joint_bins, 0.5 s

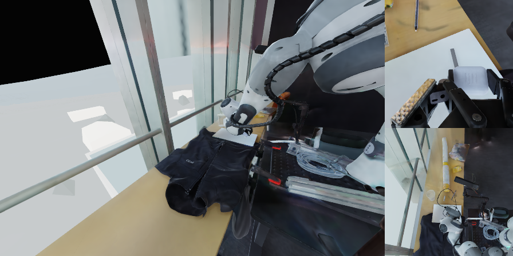R joints 55 66 -57 -123 30 143 -86, 474 -196 66, -24 -60 -76, -93 37 0, 51. Camera 305 591 467, 60 -68 -42, -77 -63 -8

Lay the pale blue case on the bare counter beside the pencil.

100 133 130 138 129 134 118 33
